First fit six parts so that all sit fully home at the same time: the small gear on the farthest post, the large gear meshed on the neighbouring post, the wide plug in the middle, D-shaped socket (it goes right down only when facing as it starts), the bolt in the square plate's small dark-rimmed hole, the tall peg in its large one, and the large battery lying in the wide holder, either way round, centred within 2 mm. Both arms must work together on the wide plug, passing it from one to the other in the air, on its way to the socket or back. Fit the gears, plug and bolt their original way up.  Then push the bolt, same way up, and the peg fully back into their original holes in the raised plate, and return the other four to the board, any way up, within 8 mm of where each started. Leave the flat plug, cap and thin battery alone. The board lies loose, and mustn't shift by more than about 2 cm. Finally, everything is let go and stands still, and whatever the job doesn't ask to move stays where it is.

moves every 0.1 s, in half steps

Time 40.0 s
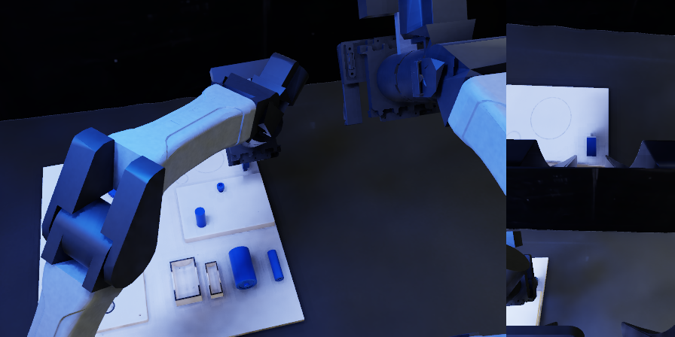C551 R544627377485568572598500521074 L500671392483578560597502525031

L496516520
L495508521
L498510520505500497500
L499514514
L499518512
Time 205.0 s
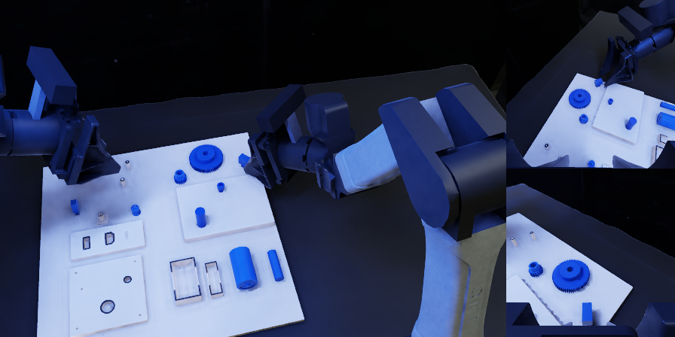C551 R503675394426542552558501582040 L450644370573552546555496417050

R514448483504496501500
R517448477506494501500
R529440470504496501500
R541430464504498501500
R545420465500508500500
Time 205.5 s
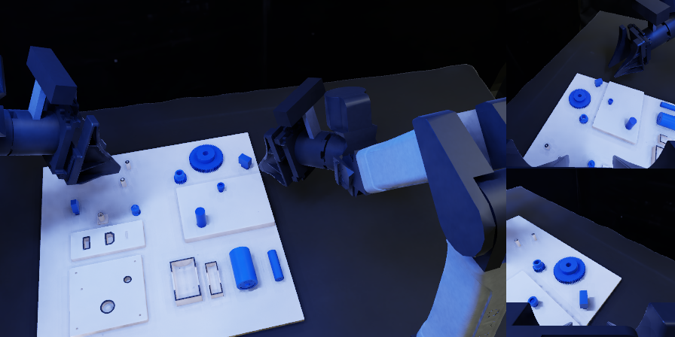C551 R510668390428543555561500579040 L450644370573552546555496417050

R546416467497514497500
R548416468491524496500
R556420469485532493500
R542444477487526495500
R523464489493516496500
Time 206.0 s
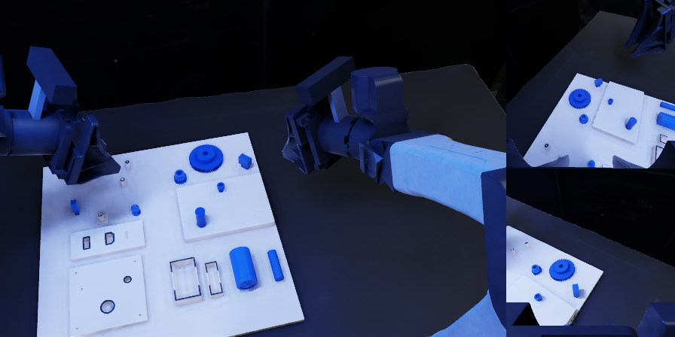C551 R519655386438547563572501570040 L450644370573552546555496417050

R507480495496508499500
R501484496
R498476500
R496474501
R495470503505498503500
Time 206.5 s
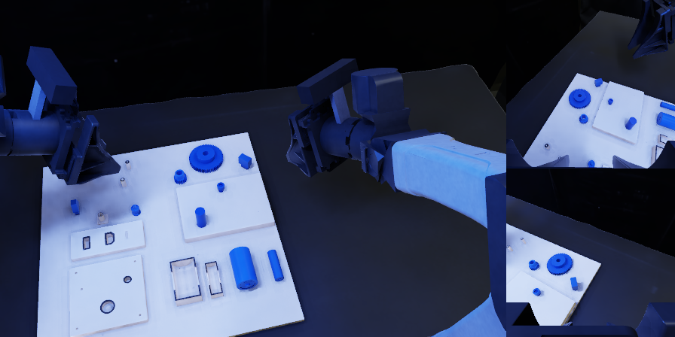C551 R521656384441551563574503567040 L450644370573552546555496417050

R495470505507498504500
R495476505506498501500
R495488503
hold
R498504498
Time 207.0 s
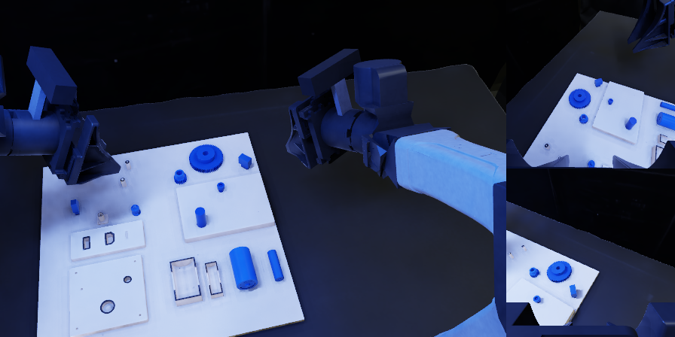C551 R520652386441548564574501567040 L450644370573552546555496417050

R498506498
R498506498
R498504498
R498504498
R498504498
hold
hold
R498504500
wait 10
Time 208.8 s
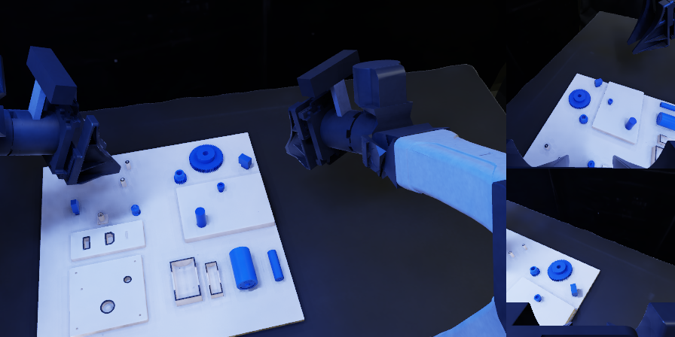C551 R520653385441549564574502567040 L450644370573551546555496417050

done
